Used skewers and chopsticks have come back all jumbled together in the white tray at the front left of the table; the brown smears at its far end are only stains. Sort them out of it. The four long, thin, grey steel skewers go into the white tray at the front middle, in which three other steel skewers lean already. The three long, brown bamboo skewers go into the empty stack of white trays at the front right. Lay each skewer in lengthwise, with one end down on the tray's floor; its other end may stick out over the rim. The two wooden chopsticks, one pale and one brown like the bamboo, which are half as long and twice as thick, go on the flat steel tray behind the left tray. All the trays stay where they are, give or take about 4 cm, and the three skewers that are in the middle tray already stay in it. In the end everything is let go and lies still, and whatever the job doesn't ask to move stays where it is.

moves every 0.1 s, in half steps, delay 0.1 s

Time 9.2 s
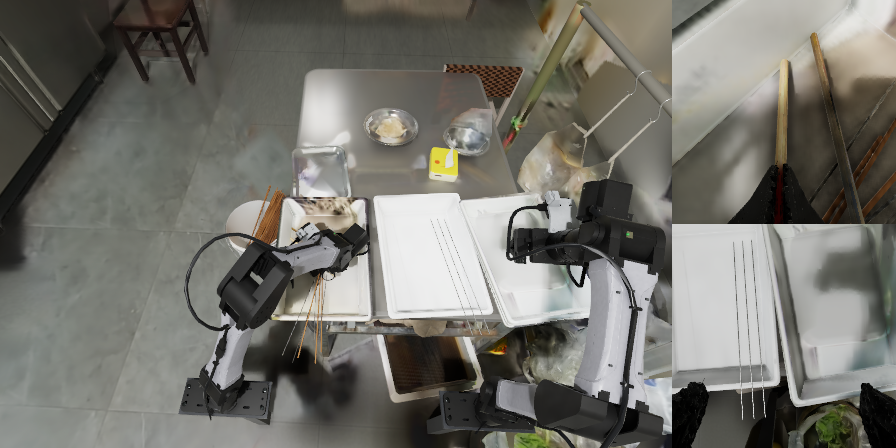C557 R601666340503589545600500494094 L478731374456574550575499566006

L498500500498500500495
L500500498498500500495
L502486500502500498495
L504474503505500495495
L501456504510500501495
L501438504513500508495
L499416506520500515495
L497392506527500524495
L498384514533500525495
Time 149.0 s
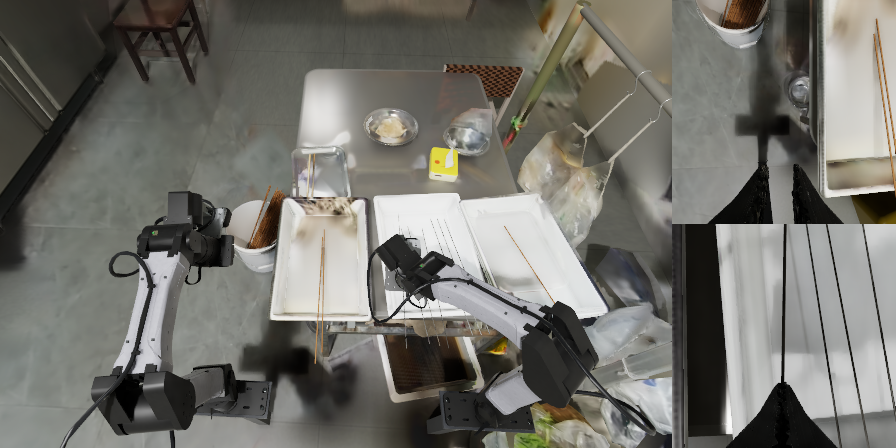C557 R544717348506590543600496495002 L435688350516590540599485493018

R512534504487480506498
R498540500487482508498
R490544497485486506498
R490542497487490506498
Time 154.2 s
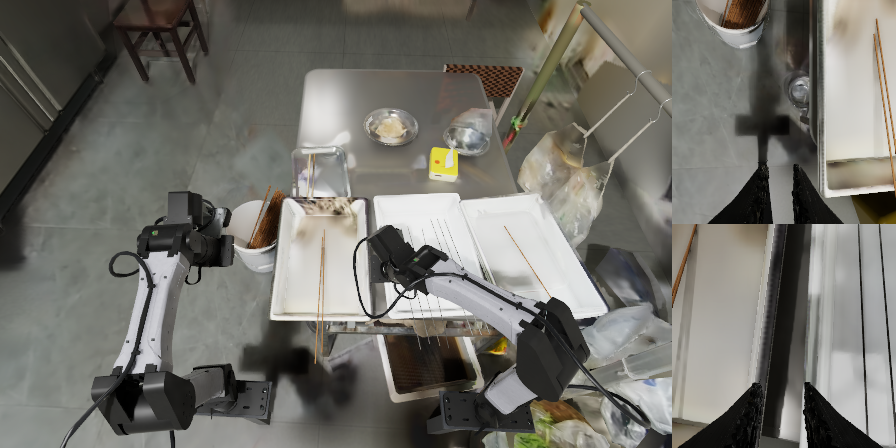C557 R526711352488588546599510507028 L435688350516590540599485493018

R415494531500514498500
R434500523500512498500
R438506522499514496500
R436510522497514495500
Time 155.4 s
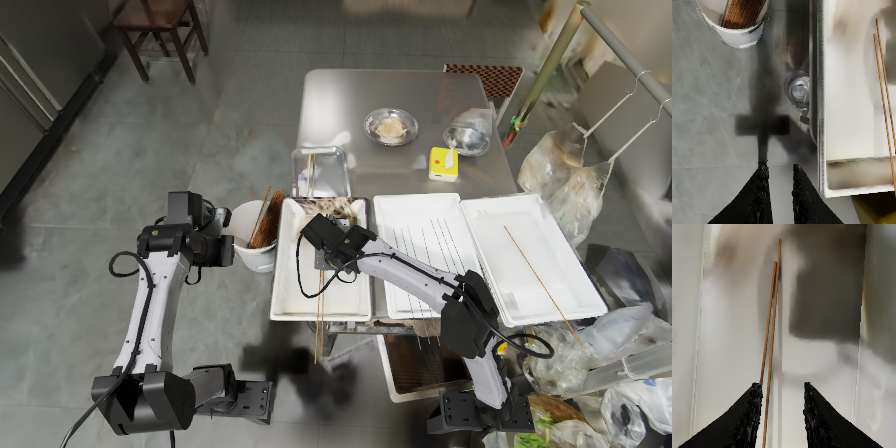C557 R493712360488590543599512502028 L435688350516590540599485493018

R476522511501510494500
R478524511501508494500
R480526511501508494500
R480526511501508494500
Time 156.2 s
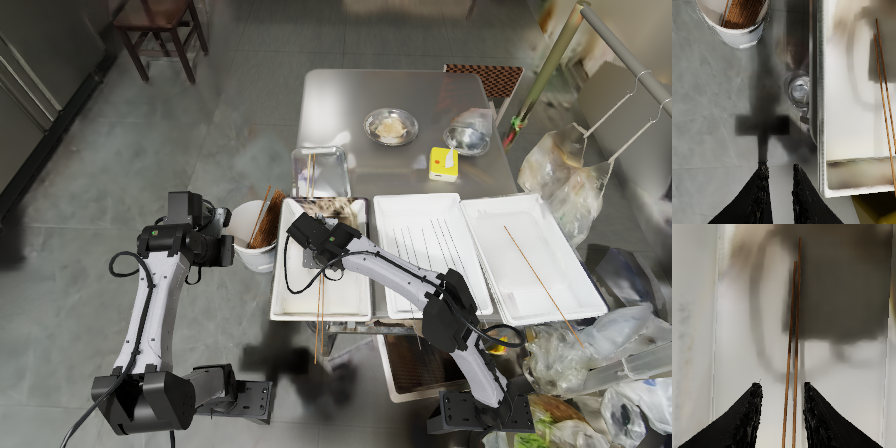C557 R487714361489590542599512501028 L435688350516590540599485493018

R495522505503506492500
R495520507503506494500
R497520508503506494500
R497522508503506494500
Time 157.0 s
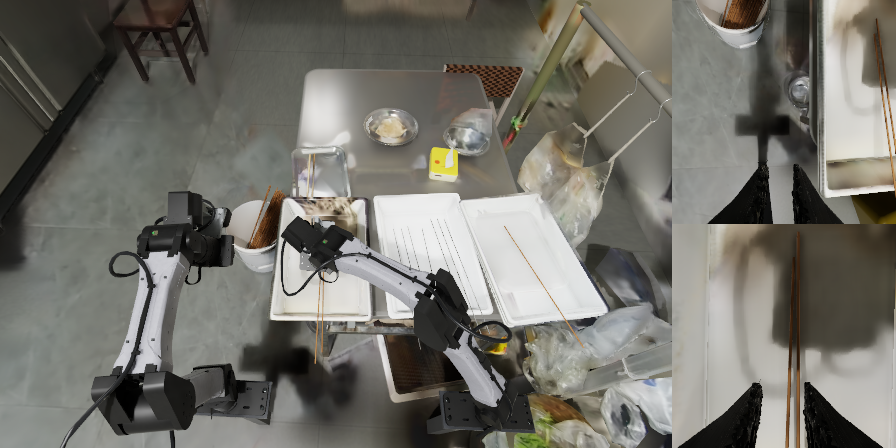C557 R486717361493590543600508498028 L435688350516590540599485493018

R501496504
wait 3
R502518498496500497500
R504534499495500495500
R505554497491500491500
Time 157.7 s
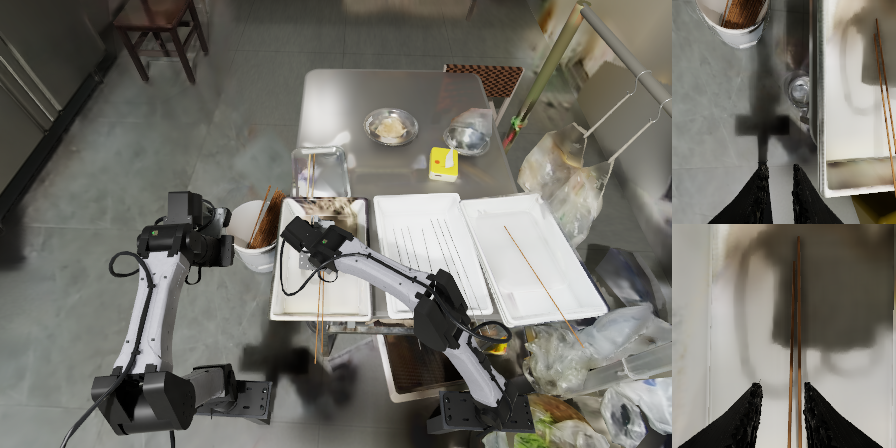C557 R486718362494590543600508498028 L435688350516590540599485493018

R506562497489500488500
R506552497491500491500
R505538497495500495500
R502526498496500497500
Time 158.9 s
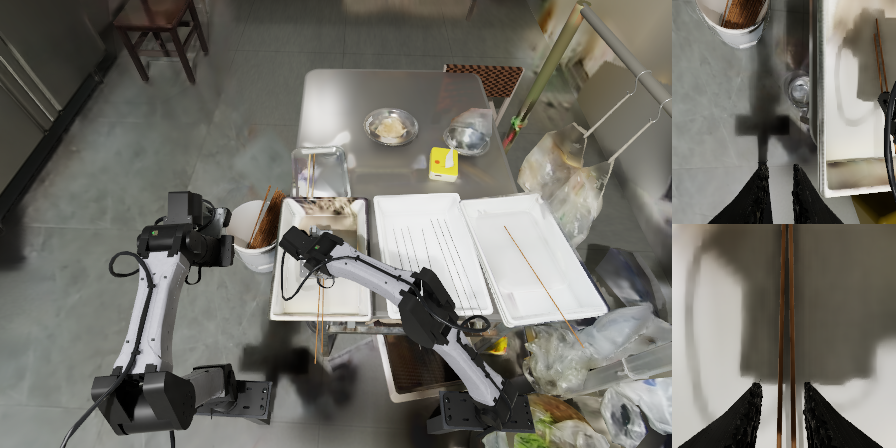C557 R487730361501593538600500497028 L435688350516590540599485493018

R505526495495500495500
R502518498
R502508500
R500504500
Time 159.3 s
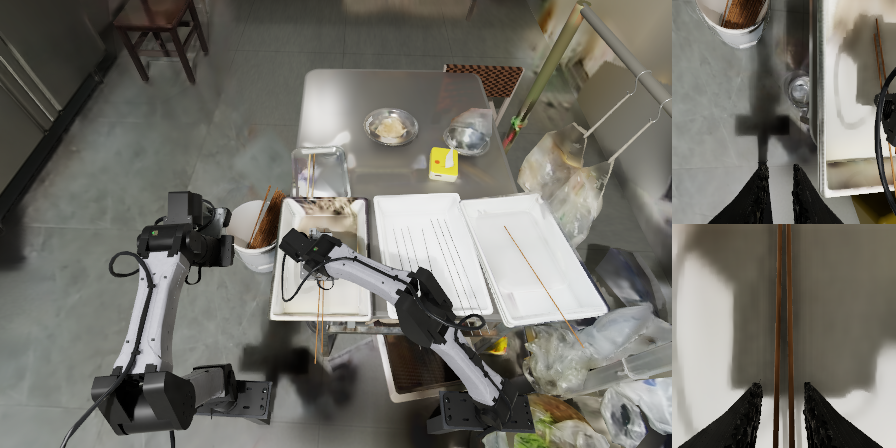C557 R487733361502593537600499497028 L435688350516590540599485493018

hold
R500502498498500502471
R502504498498500500471
R500504498498500500491
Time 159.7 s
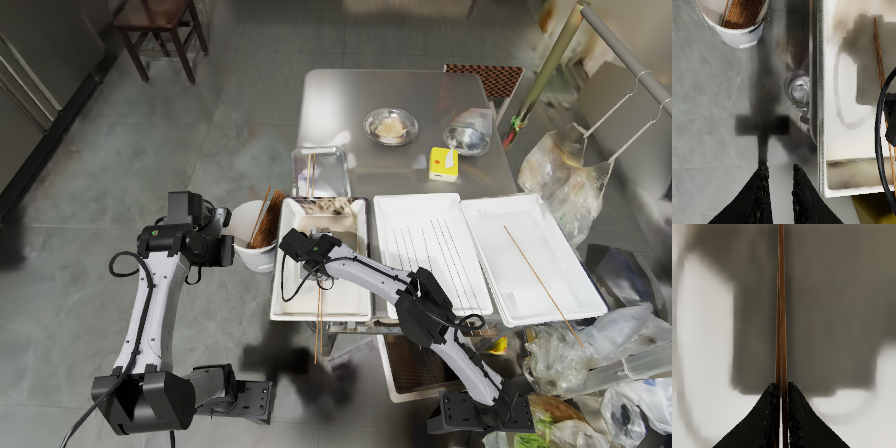C557 R487732361502593537600499497002 L435688350516590540599485493018

R501504496
R500504498
R500504498
R498486500501498504498
R496468501503498506498
R497434506514498504498
R499400510522498501498
R502380516526498502498
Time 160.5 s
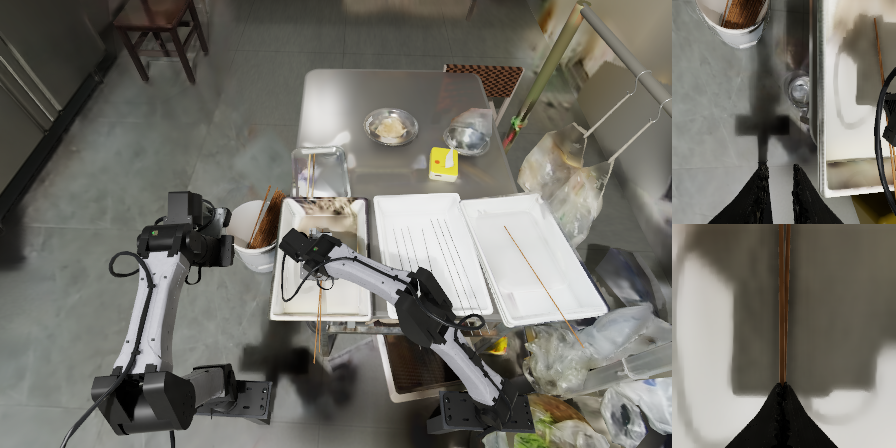C557 R488732361503593537600498497002 L435688350516590540599485493018

R500364518530498502498
R500382512526498504498
R501406506520498503498
R504428503516498502498
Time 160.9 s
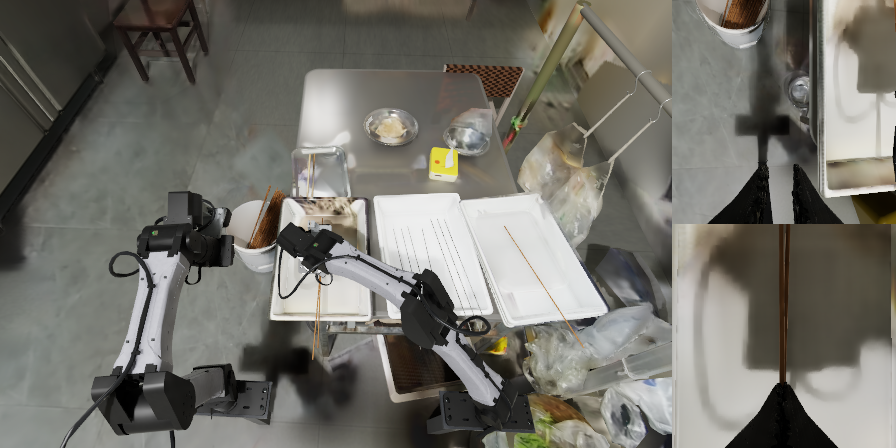C557 R487723363503589545600498496002 L435688350516590540599485493018

R504438503514498502498
R502440502512498504498
R500440502512496504498
R500446502510496503498
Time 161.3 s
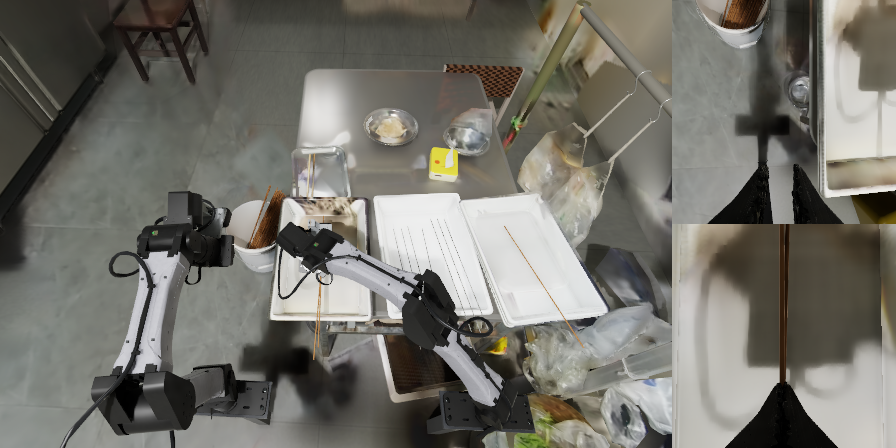C557 R488720363504588546600497496002 L435688350516590540599485493018

R498458502508498503498
R500482502
hold
R500506500
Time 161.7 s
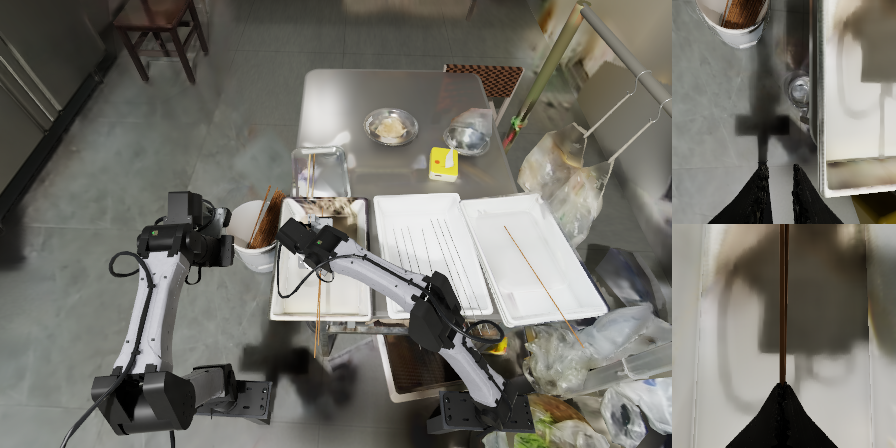C557 R488714364502587550600499497002 L435688350516590540599485493018

R500506500
R500506500
R498506500
R498506500
R498506500
R498506500
R498506500
R498506500
R498506500
R498506500
R498504500
R500504500
R500506500
R500506500
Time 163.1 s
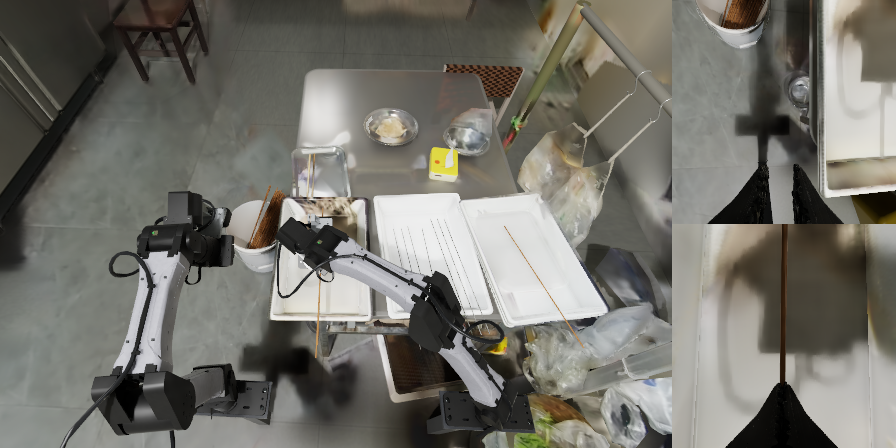C557 R488714364502587550600499497002 L435688350516590540599485493018

R500506500
R530506500
R557504500500498500498
R585500498
R585470510505496509498
R578450523510496517498
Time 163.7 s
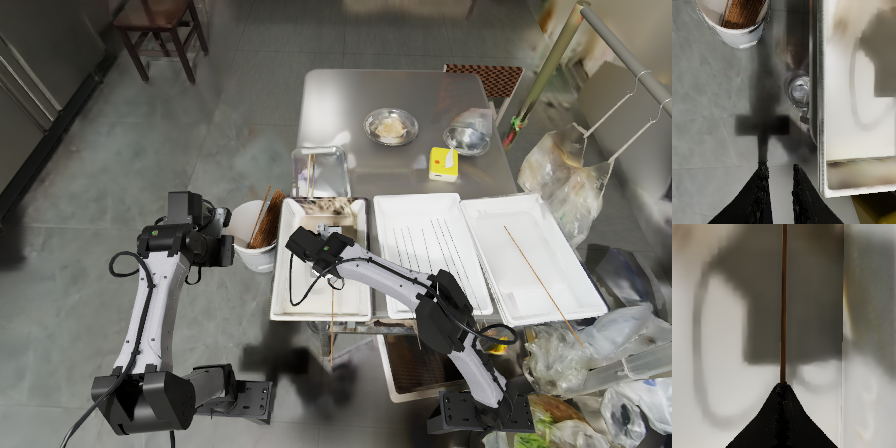C557 R500719360509589546600491498002 L435688350516590540599485493018

R545456522510494517498
R544470514508492515498
R551482509504492513498
R572486502503492510498
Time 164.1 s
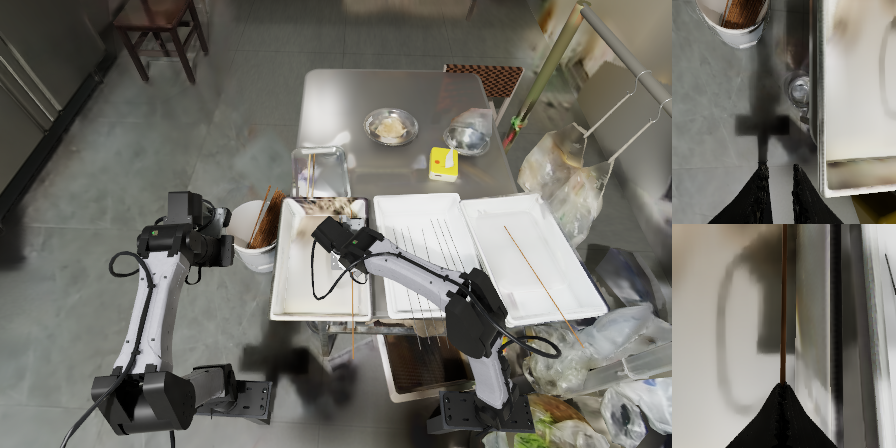C557 R511716361507588548600493499002 L435688350516590540599485493018

R551478509504494513498
R553472513506492513498
R553476509506490513498
R572484504505490511498
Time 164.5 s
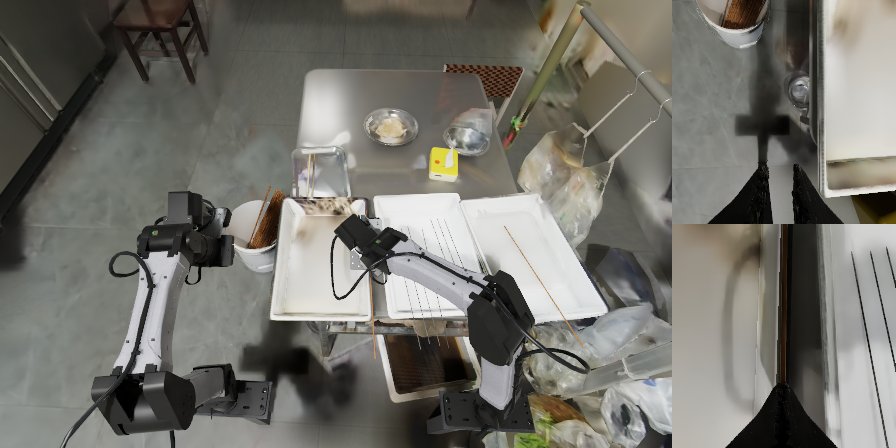C557 R524714361506588547600493500002 L435688350516590540599485493018

R553482507504492513498
R551480509506492513498
R553482507506490513498
R570486502505490511498
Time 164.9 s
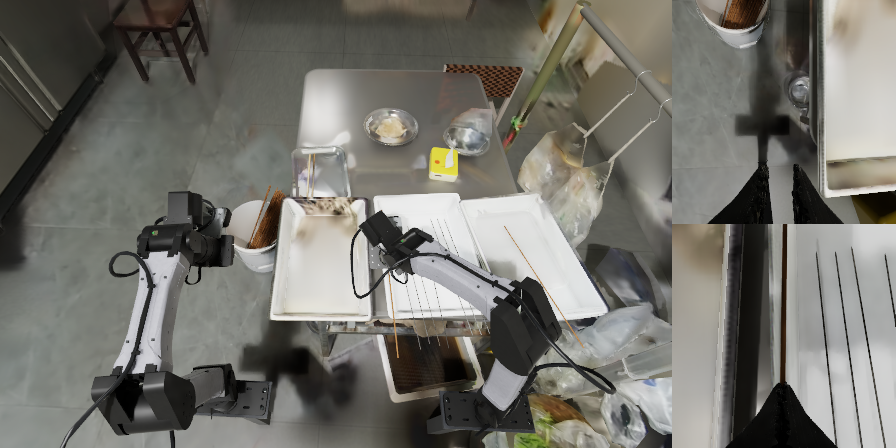C557 R534714362505588547600494501002 L435688350516590540599485493018

R552484505507492511498
R550482507509490511498
R554486505507488511498
R568488501507488511498
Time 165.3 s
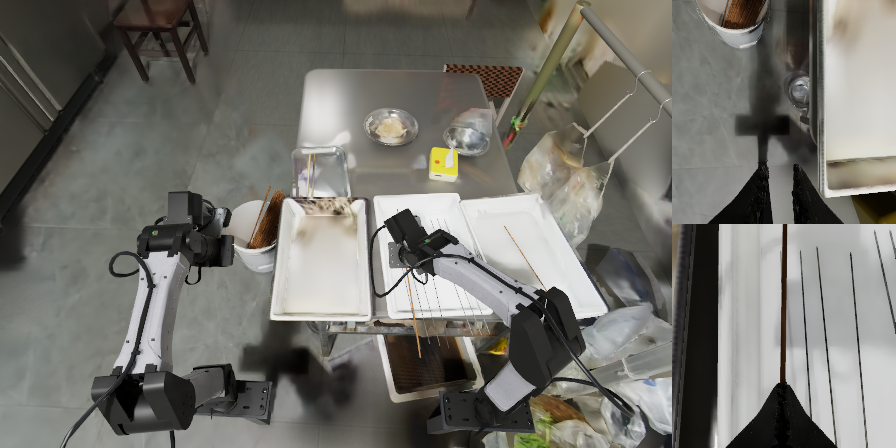C557 R545713361504588547600494502002 L435688350516590540599485493018

R553486507507492511498
R550486507509490511498
R552488505509488511498
R564490501507486509498
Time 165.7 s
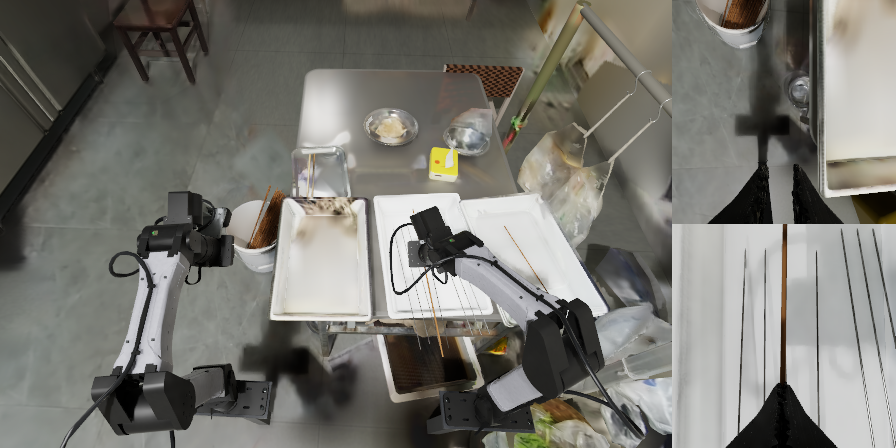C557 R557712362503589546600495502002 L435688350516590540599485493018

R552486505509490509498
R548486507511486510498
R552490503509486509498
R564492503509486509498
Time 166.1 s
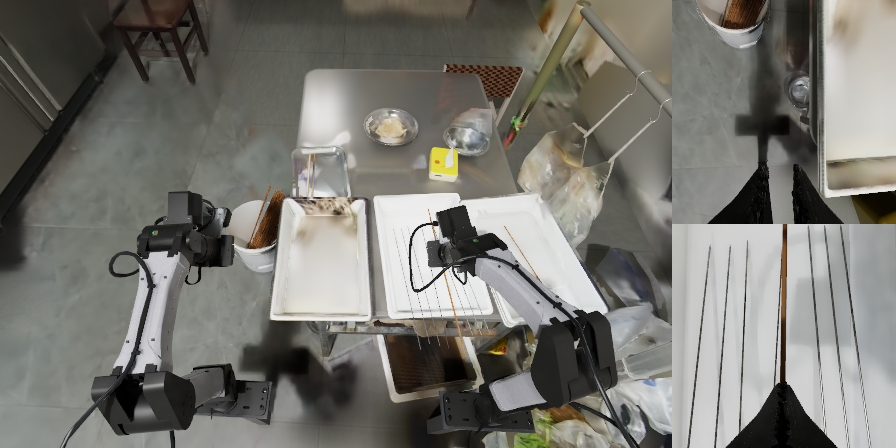C557 R569712361502589545600496503002 L435688350516590540599485493018

R550488507511488510498
R544490504511486510498
R550490505511484510498
R562490504511484510498
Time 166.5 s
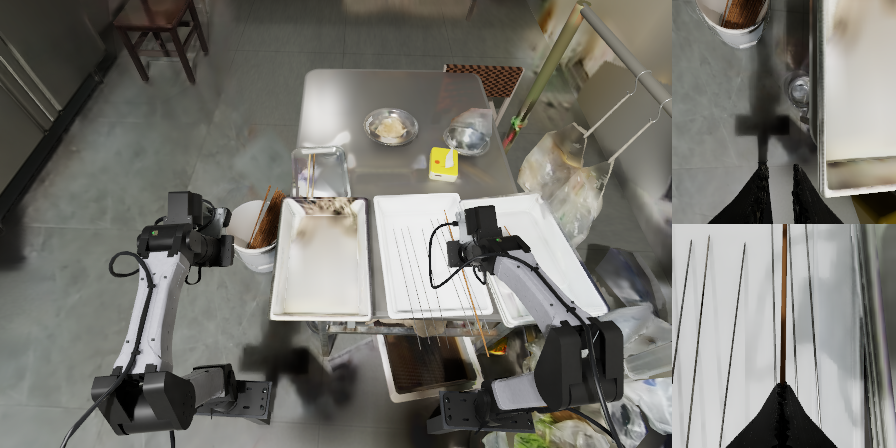C557 R581712361501589545600497504002 L435688350516590540599485493018

R550488505511486508498
R544488504511484508498
R548490505511482508498
R562488504511484508498
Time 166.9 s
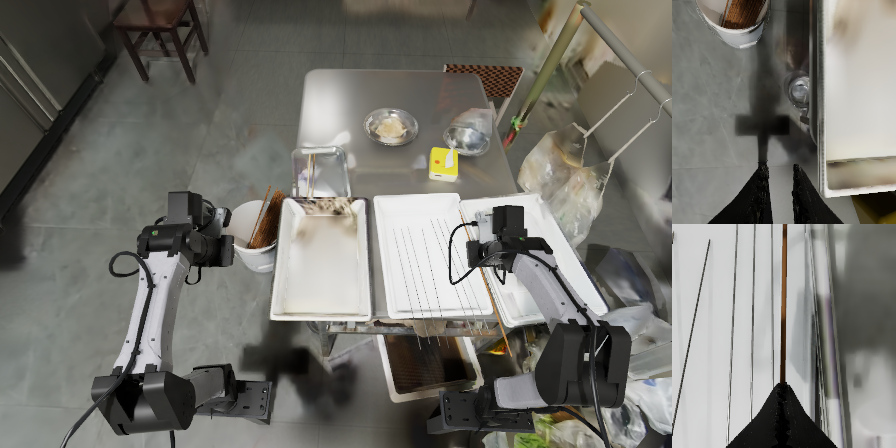C557 R592712361500589545600497505002 L435688350516590540599485493018

R548488507511486506498
R543490510511484506498
R547490512511484508498
R565490513509484507498
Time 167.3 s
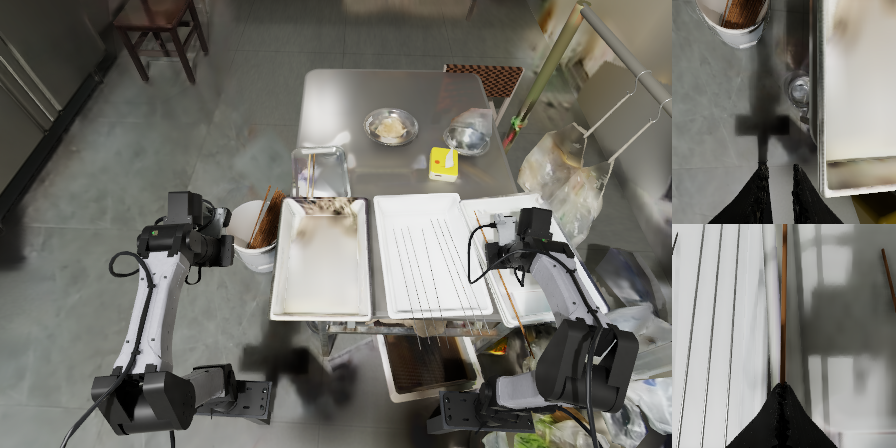C557 R604711360499589546600497506002 L435688350516590540599485493018

R551490513509488507498
R545490512509484507498
R549492509507484507498
R563492511507484509498
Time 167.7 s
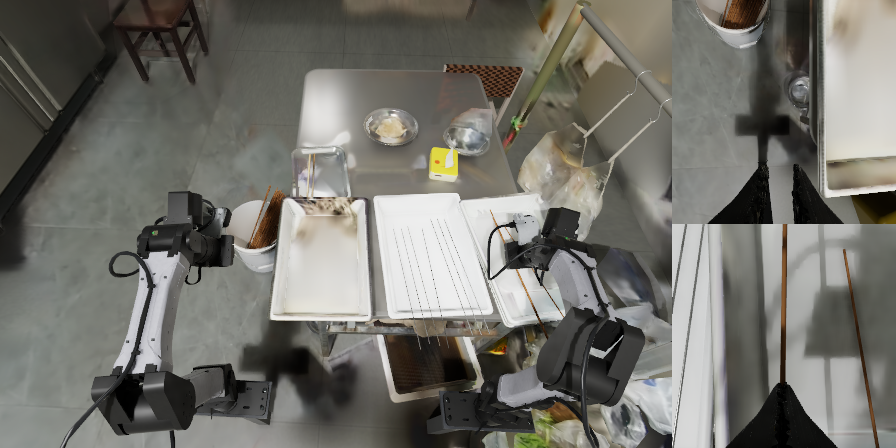C557 R615711361499588547600497508002 L435688350516590540599485493018

R550494507507486507498
R532518504499486508498
R520538505491486507498
R517544506489488507498
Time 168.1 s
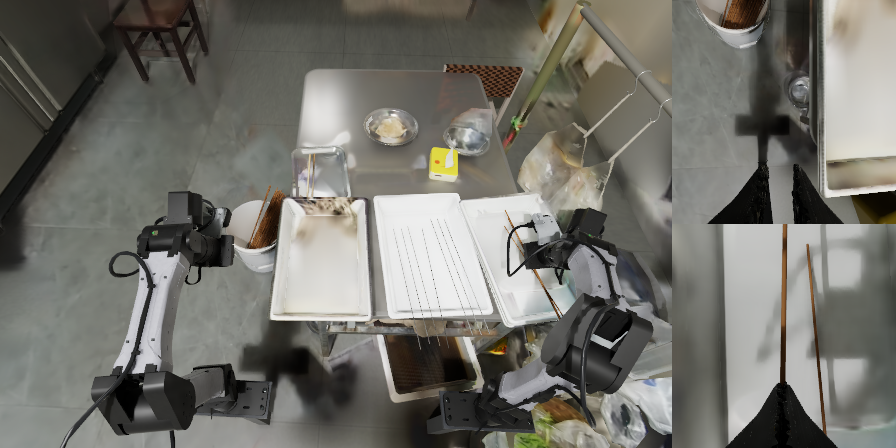C557 R625713361498590544599497510002 L435688350516590540599485493018

R510544503489490507498
R504538499491494505498
R502532500492496503498
R500528500494496501498
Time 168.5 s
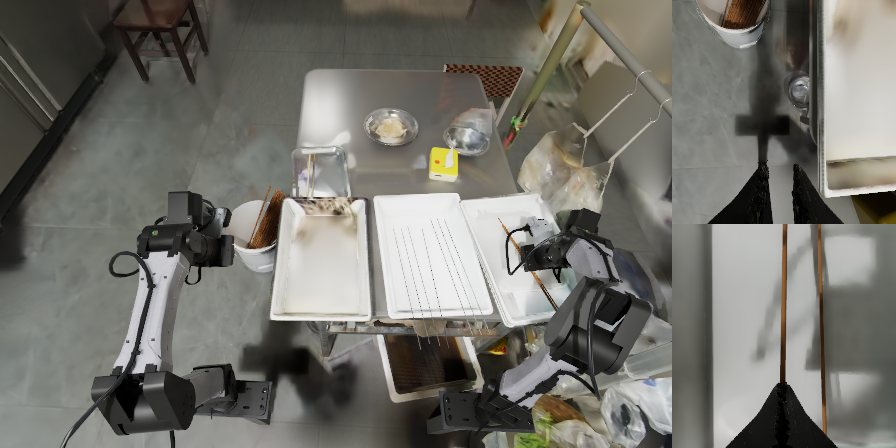C557 R627721361495593537599500512002 L435688350516590540599485493018

R500520502
R500516502
R499518504
R497522504
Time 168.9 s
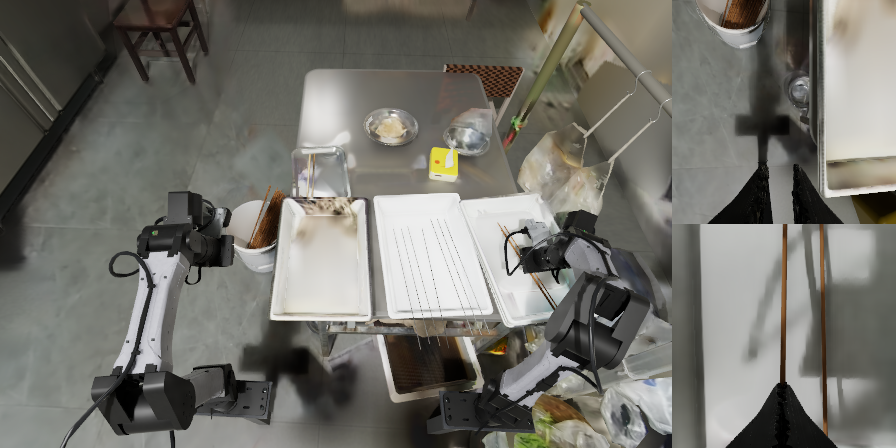C557 R627723361496594535599500512002 L435688350516590540599485493018

R497526504
R497528506
R497528504
R496526501
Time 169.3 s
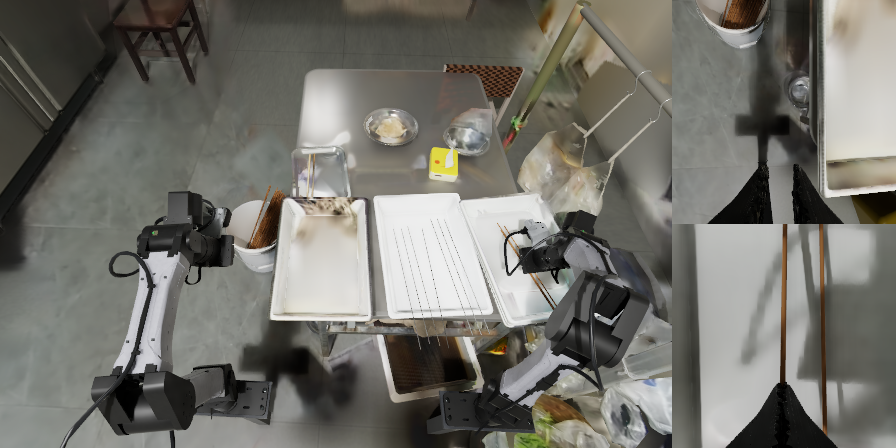C557 R627724361496594535599500512002 L435688350516590540599485493018

R496522501
R496520501
R496520501
R496516499
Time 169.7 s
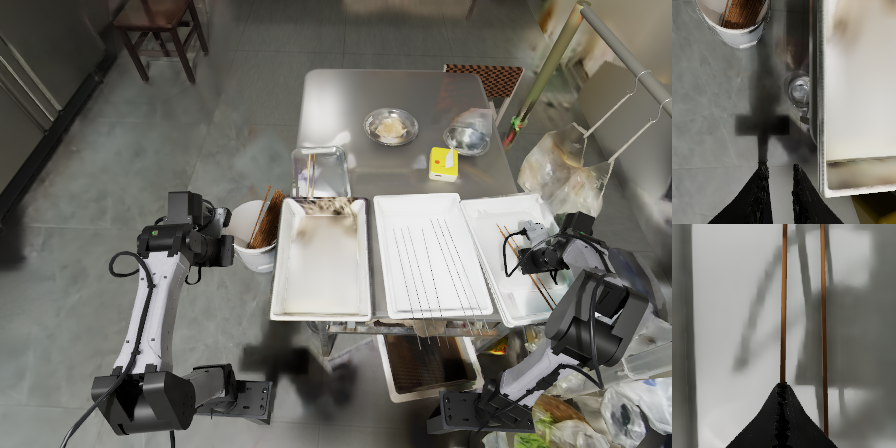C557 R627726361496594535599500513002 L435688350516590540599485493018

R498508502
R497500504
R497498504
R496498501
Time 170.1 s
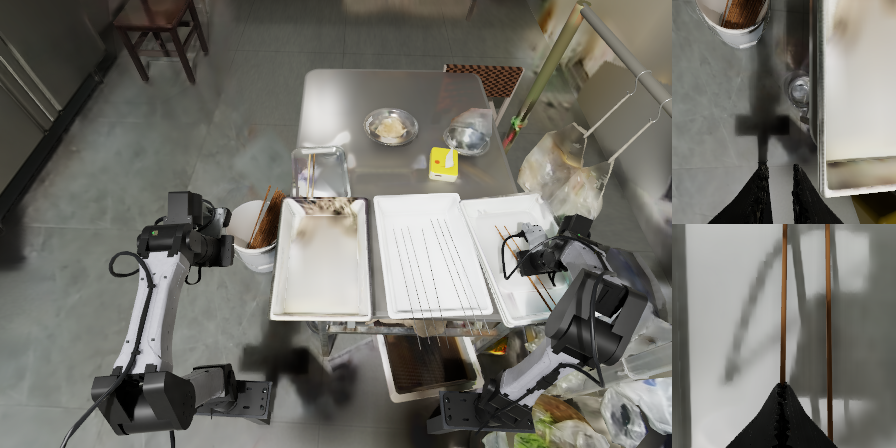C557 R628727361496593535599499513002 L435688350516590540599485493018

R494500501
R494500499
R496500499
hold
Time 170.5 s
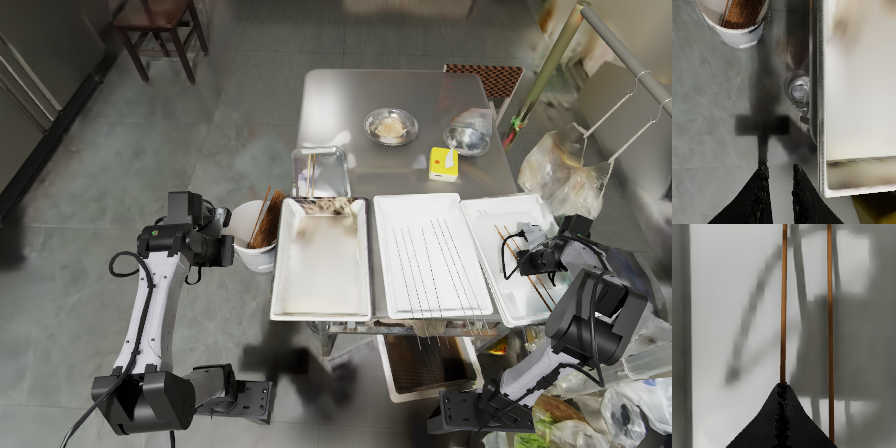C557 R627727361495593536599500514002 L435688350516590540599485493018

hold
hold
R500500498498502500516
R500500498498500500516
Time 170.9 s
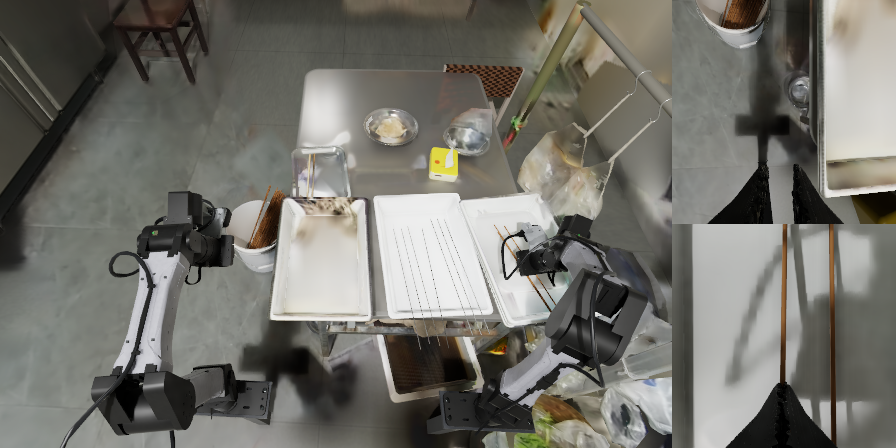C557 R627727361495593536599500514005 L435688350516590540599485493018

R500500498498500500512
hold
hold
hold
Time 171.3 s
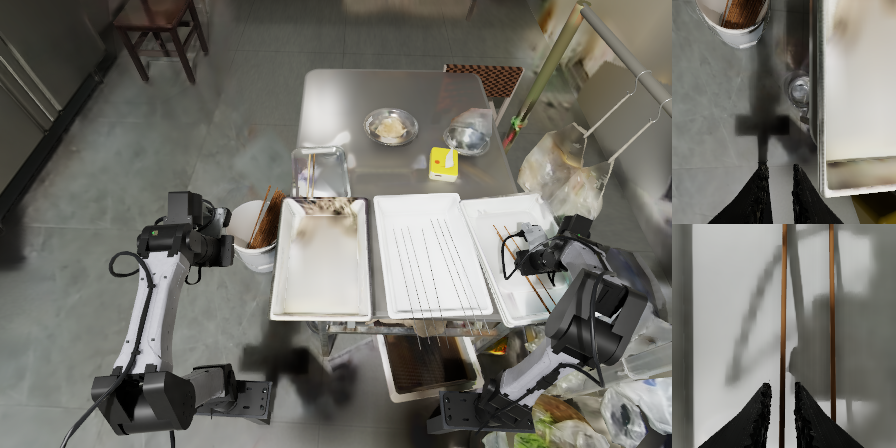C557 R627727361495593536599500514017 L435688350516590540599485493018

R502484500502502498500
R504470503506502497500
R503446505511502491500
R503422506518500488500
R502386502524500485500
R501362494528502484500
R491368477509502493500
R483384461489502505500
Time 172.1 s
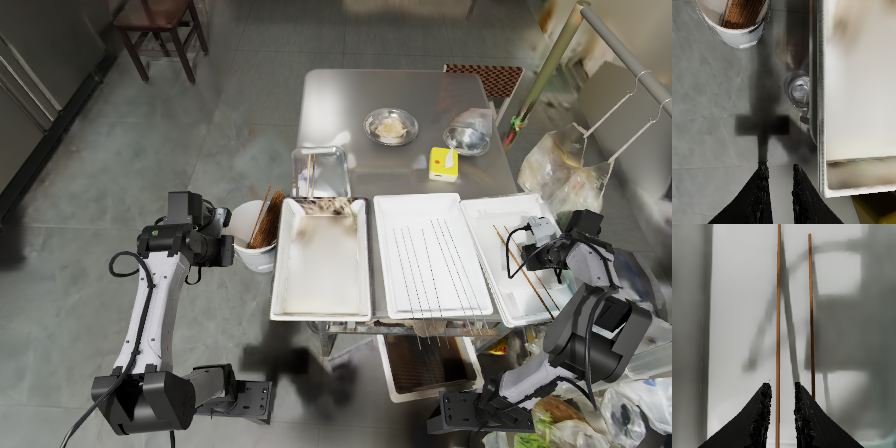C557 R627712361500589546599493514017 L435688350516590540599485493018

R480408457480500511500
R477432448476500513500
R478468453478500511500
R485486464483500508500
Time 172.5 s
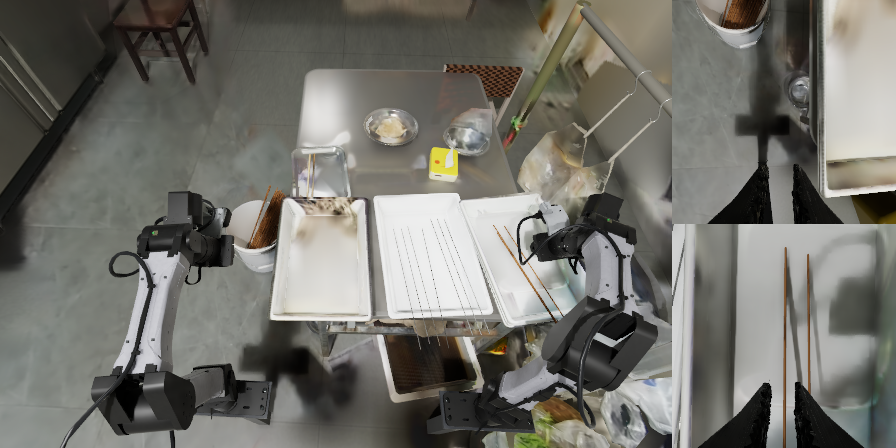C557 R624700358496592540599498514017 L435688350516590540599485493018

R493494477489500505500
R500490486
R503486494
R506484497
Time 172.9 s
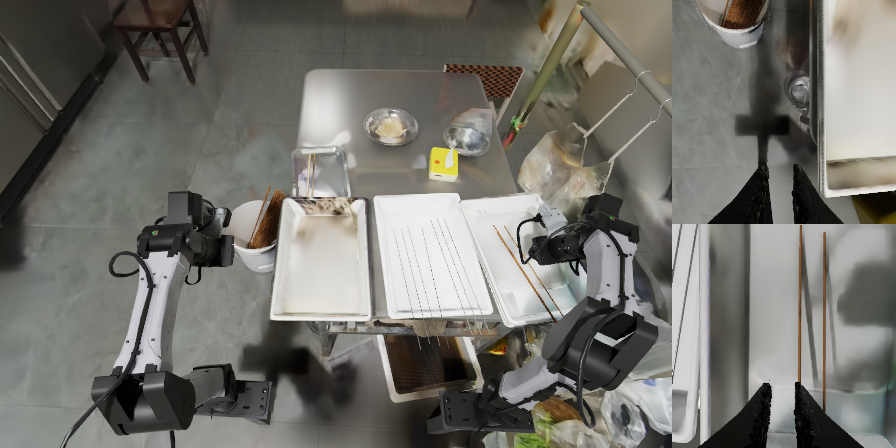C557 R623700355494593535599501514017 L435688350516590540599485493018

R504488499
R503494496
hold
hold
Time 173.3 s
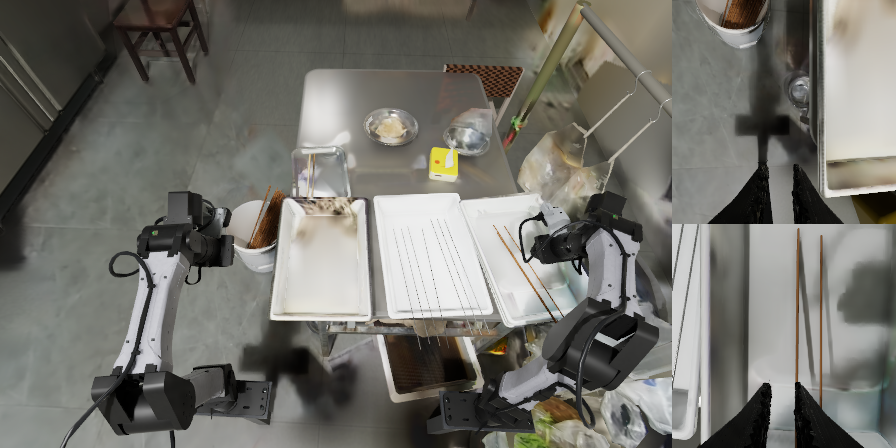C557 R623699355494593535599501515017 L435688350516590540599485493018

R504496501
R504496501
hold
hold
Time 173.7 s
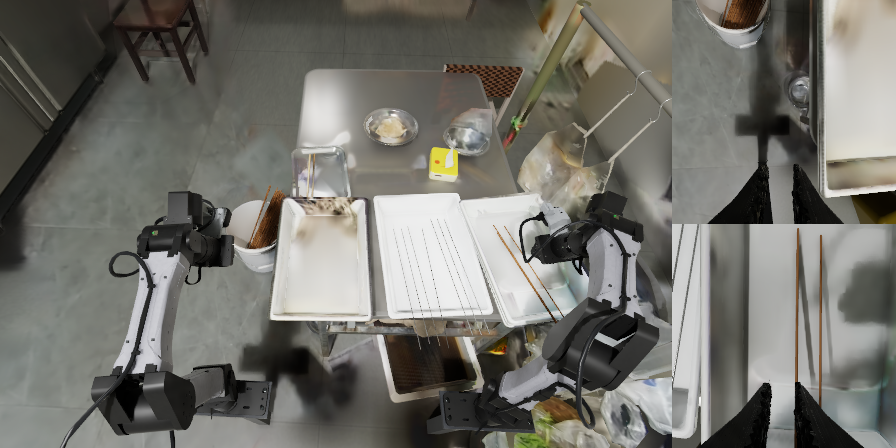C557 R624699355494593536599501514017 L435688350516590540599485493018

hold
hold
hold
hold
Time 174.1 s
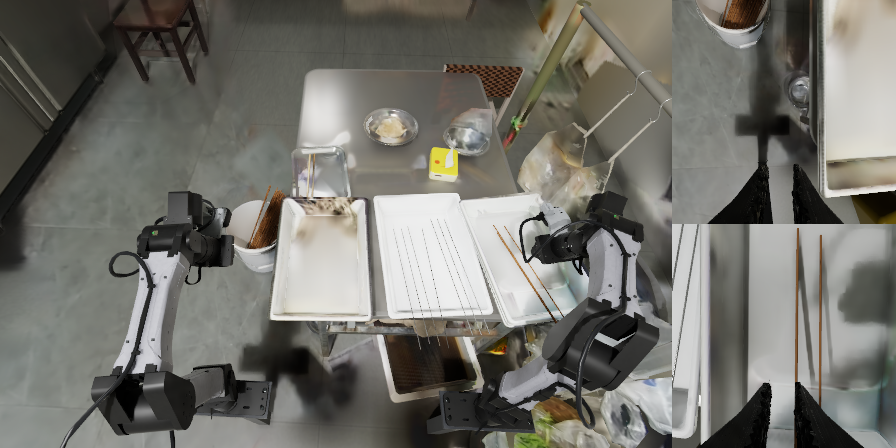C557 R624699355494593536599501514017 L435688350516590540599485493018

hold
hold
hold
hold
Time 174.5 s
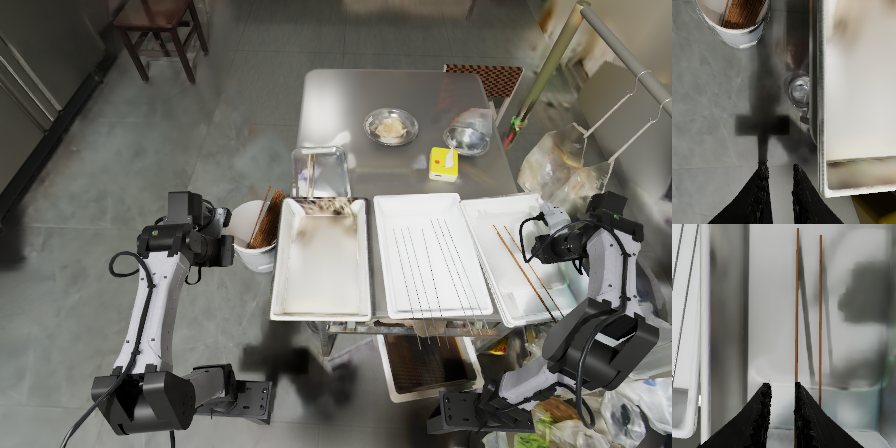C557 R624699355494593536599501514017 L435688350516590540599485493018

hold
hold
hold
hold
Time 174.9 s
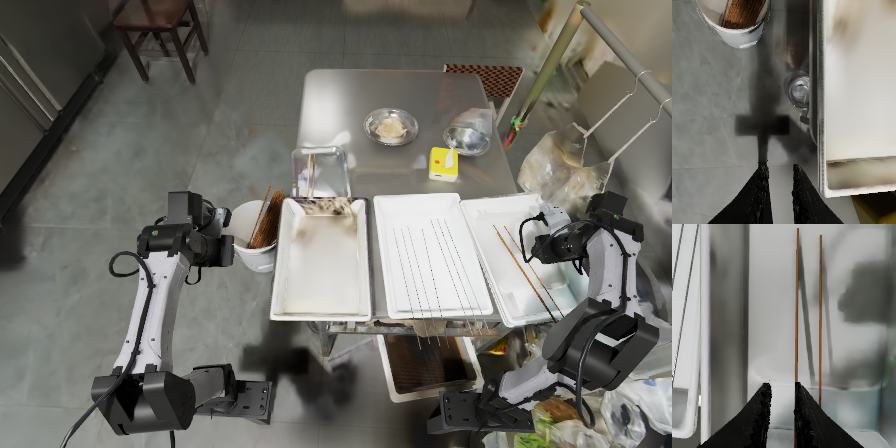C557 R624699355494593536599501514017 L435688350516590540599485493018

done
